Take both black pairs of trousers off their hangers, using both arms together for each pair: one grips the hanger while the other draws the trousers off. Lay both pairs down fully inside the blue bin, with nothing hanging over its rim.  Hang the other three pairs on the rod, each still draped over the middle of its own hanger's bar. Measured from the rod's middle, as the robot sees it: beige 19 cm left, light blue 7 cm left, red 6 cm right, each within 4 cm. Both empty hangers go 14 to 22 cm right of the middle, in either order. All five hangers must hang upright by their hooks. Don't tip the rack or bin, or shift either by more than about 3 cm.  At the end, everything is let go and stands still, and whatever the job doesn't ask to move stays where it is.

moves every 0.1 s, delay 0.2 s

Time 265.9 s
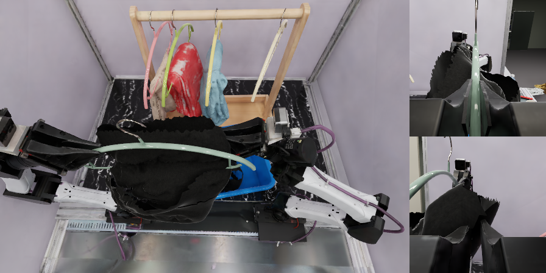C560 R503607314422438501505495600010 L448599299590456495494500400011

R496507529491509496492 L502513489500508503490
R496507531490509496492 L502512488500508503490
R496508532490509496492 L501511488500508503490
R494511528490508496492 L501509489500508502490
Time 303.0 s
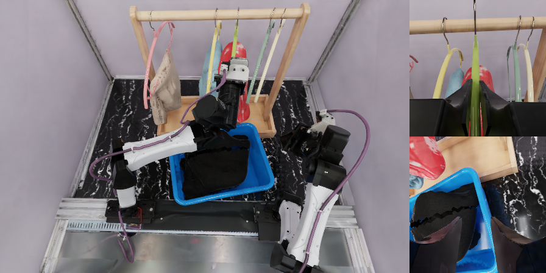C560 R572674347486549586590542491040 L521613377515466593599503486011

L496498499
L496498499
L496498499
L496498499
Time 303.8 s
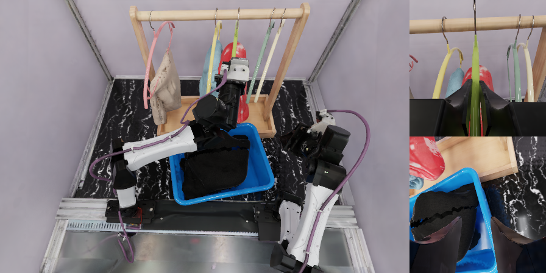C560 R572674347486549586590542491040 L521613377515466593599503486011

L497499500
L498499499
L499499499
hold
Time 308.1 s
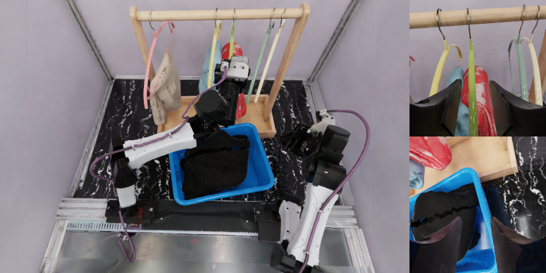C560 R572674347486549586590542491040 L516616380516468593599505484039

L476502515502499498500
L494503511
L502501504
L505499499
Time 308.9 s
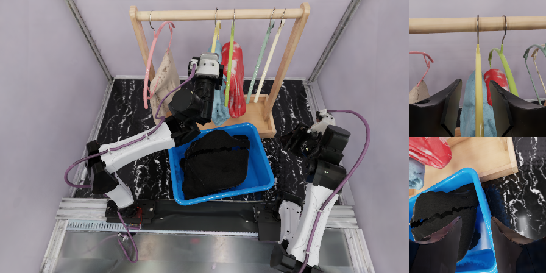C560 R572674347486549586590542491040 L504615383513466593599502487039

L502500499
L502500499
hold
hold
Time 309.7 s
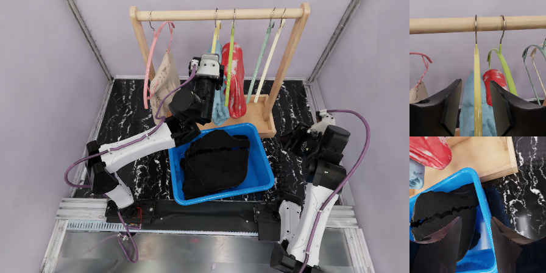C560 R572674347486549586590542491040 L505615383514465593599503486039

hold
hold
hold
hold
hold
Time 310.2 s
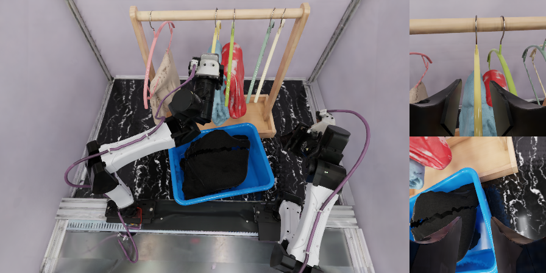C560 R572674347486549586590542491040 L505614383514465593599502486039

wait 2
L501503505
L503506509501499499500
L505513514
L505517519
L502520521500499499500
L500519520
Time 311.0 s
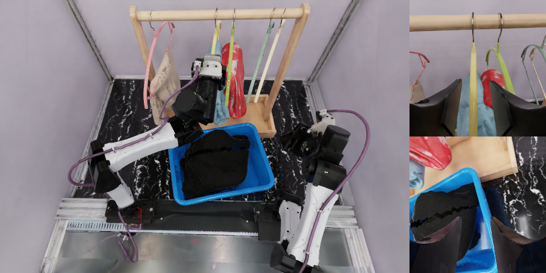C560 R572674347486549586590542491040 L507618386514465593599502486039

L500516516500499499500
L500514513
L499512511
L498511509500499500500
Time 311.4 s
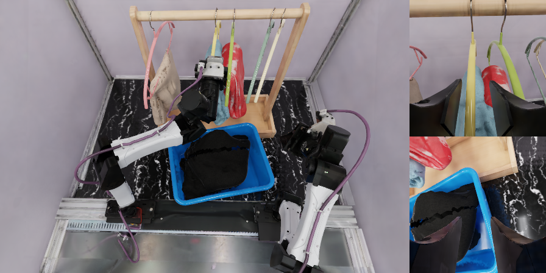C560 R572674347486549586590542491040 L508623390513466593599502487039

L497507506
L497504504
L497502503500499500461
L497502504499499500461
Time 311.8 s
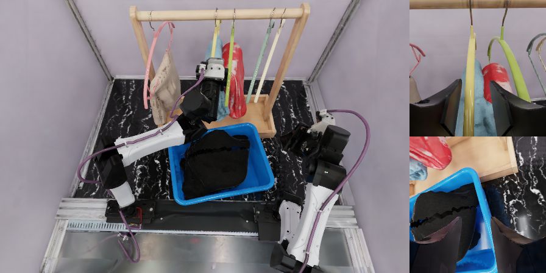C560 R572674347486549586590542491040 L508626392512466593599502488039

L497503504499499501474
L498503503499500501490
L499503503499500501490
L499503503499500501490
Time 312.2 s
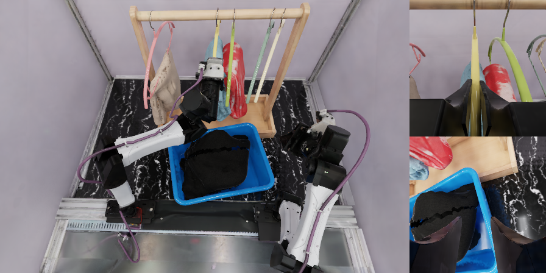C560 R572674347486549586590542491040 L508625392512465593599501488011

L499499501498500503490
L500495499498500504490
L497488497498501504490
L494479493498502503490
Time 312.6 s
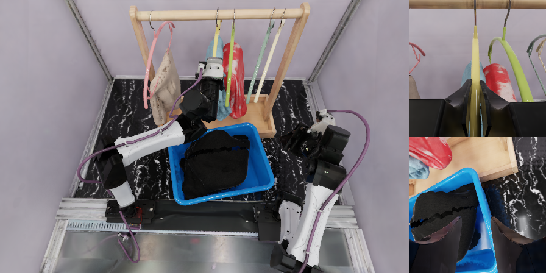C560 R572674347486549586590542491040 L508626393512466593599501488011

L486477492498503502490
L478476491499504500490
L471478491499504499490
L465480491499504497490
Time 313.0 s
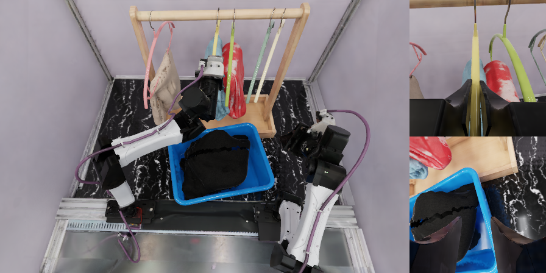C560 R572674347486549586590542491040 L507626393514469594599505487011

L460479491499502495490
L457478490499501494490
L462483492501500493490
L465489494502499492490
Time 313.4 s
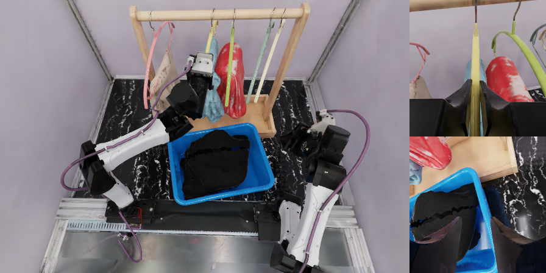C560 R572674347486549586590542491040 L499625392520474594598508481011

L475495496503497493490
L484501498502497494490
L489499497502496495490
L491499497501496496490
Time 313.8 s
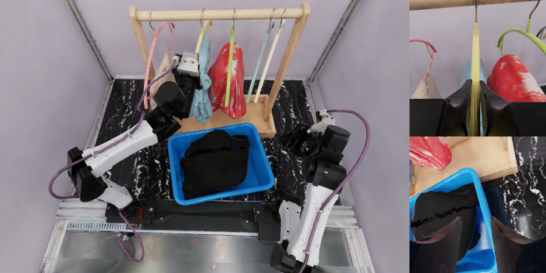C560 R572674347486549586590542491040 L492625392521473594598506480011

L490498496500496497529
L490497496500496497529
L490497497500496497526
L491493496501497497500
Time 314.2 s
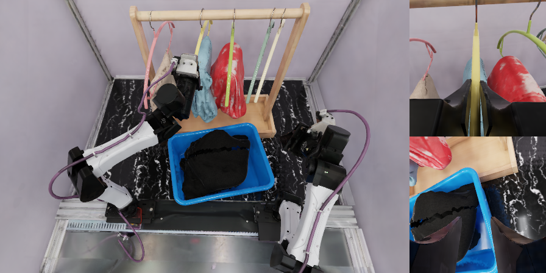C560 R572674347486549586590542491040 L492626392520473594598505481036

L492491495501498497500
L494492495501499497500
L497492496
L497490494500499500500
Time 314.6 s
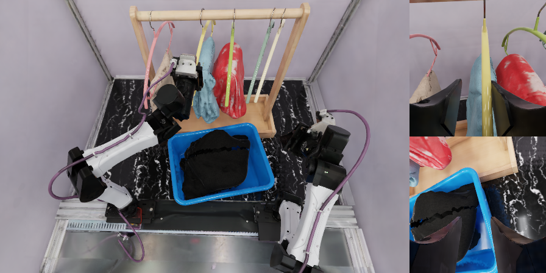C560 R572674347486549586590542491040 L490626392517473595599504484039

L498488491498498503500
L495476480498497503500
L491460469499496502500
L487456449502497500500
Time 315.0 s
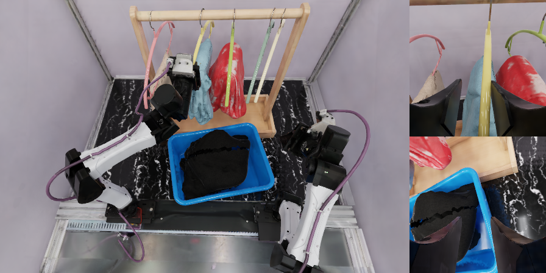C560 R572674347486549586590542491040 L488625391514475596599504487039

L483460437503497499500
L485475438502498501500
L490489446501499502500
L500502464500500505500
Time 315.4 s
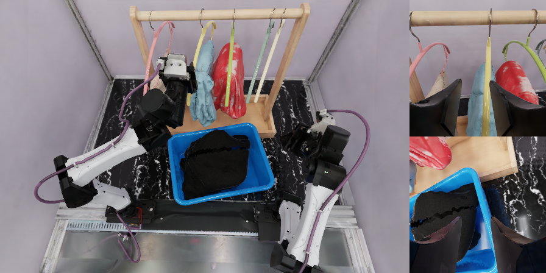C560 R572674347486549586590542491040 L484611373513471595599498486039

L509509475499501506500
L510508488499501506500
L509505494500500505500
L506503498501500505500
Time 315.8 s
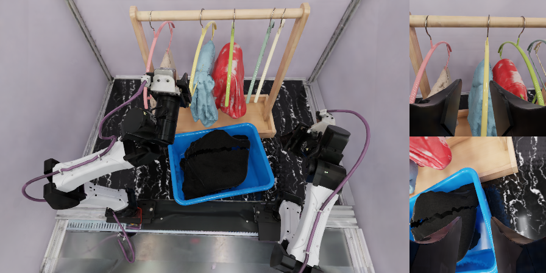C560 R572674347486549586590542491040 L483611363515471595599498484039

L506502499501501504500
L508503499501501505500
L508502499500502505500
L508502499500502504500
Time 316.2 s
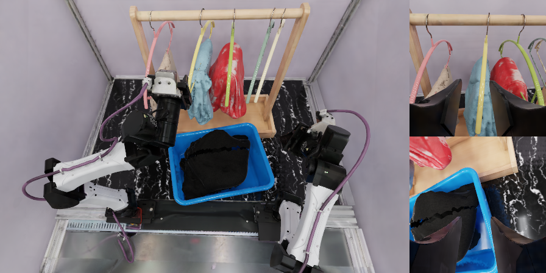C560 R572674347486549586590542491040 L482611363513471595599499486039

L507502499500502503500
L507502500500501503500
L506502500
L505502501
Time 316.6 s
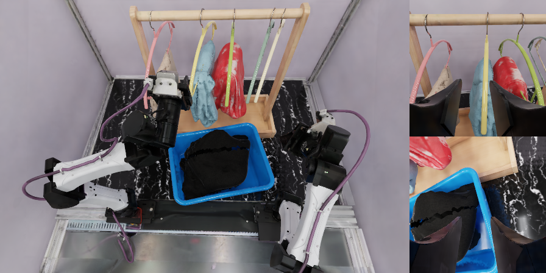C560 R572674347486549586590542491040 L483611362514472595599500485039

L503500501
hold
L500497500
L499497500
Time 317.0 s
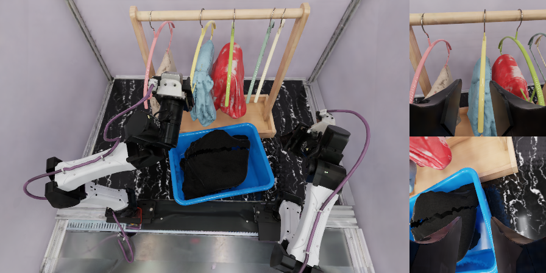C560 R572674347486549586590542491040 L484612362516472595599503485039

L499497500
L499497500
L499497500
L499497500
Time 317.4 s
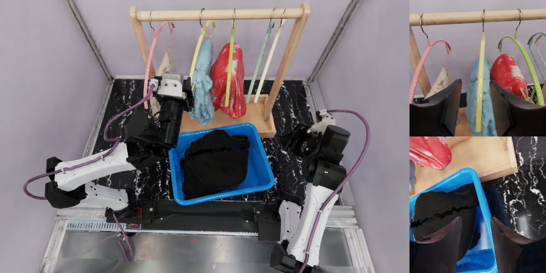C560 R572674347486549586590542491040 L485612362516472595599503484039

L499497500
L498497500
L498498500
L499499500
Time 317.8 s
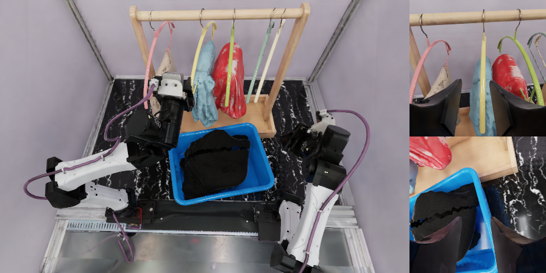C560 R572674347486549586590542491040 L485612362516472595599503484039

hold
hold
hold
hold
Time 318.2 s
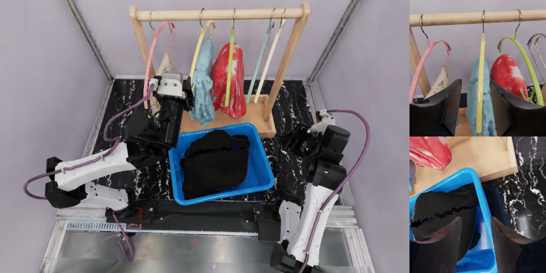C560 R572674347486549586590542491040 L485612362516472595599503484039

hold
hold
hold
hold
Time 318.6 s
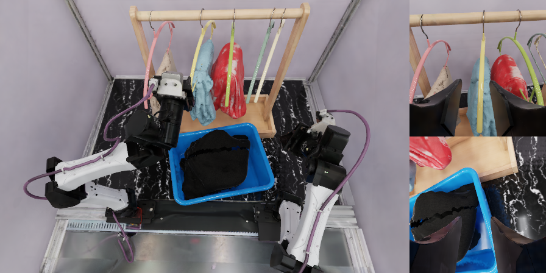C560 R572674347486549586590542491040 L485612362516472595599503484039

hold
hold
hold
hold
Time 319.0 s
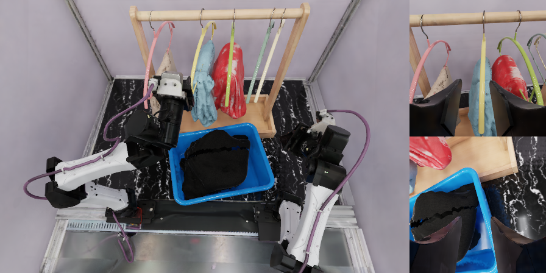C560 R572674347486549586590542491040 L485612362516472595599503484039

hold
hold
hold
hold
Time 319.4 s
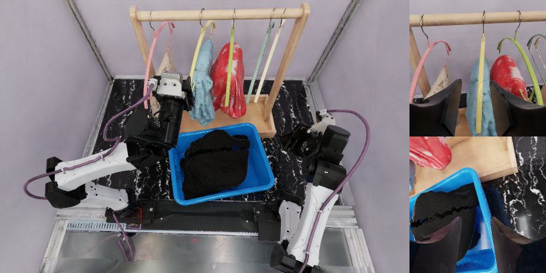C560 R572674347486549586590542491040 L485612362516472595599502484039

hold
hold
hold
hold
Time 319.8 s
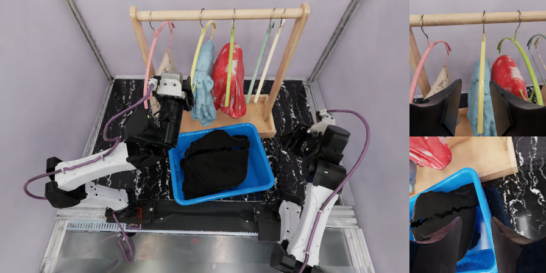C560 R572674347486549586590542491040 L485612362516472595599502484039

hold
hold
hold
hold
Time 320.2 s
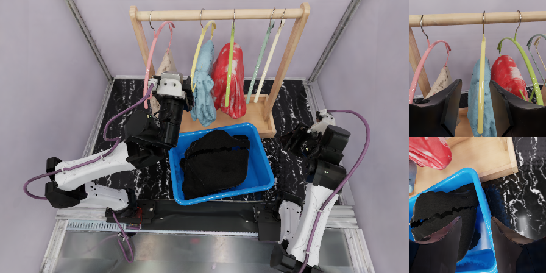C560 R572674347486549586590542491040 L485612362516472595599502484039

hold
hold
hold
hold
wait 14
done
